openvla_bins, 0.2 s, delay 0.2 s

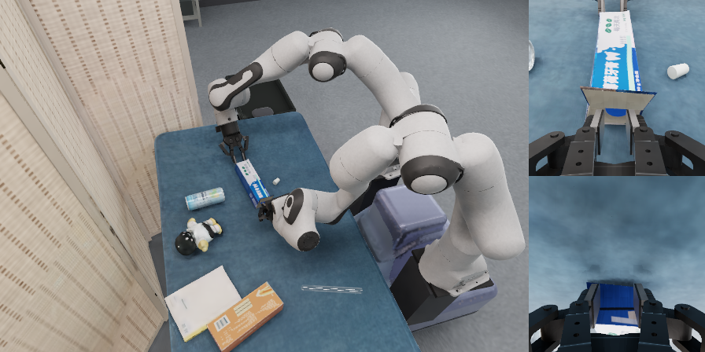R -108 -74 1491, 28 95 16, 91 -31 26, 30. L 14 109 1304, -34 -24 91, 91 -31 26, 20. Camera 1116, 0 -65 -76

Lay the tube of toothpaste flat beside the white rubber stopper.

129 128 125 128 128 128 89 127 127 129 128 128 128 59
